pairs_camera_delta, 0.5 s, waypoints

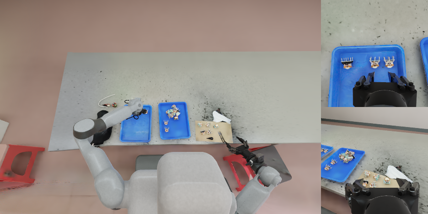R 479 220 1106, -31 -47 83, 93 -33 16, 89. L -158 48 1351, 1 16 99, 100 4 -2, 39. Camera 1336, 0 -40 -92

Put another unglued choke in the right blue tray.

L: position x=-19 y=-10 z=+7 rotation rx=+0.6 ry=-0.8 rz=-0.4 grip=+1
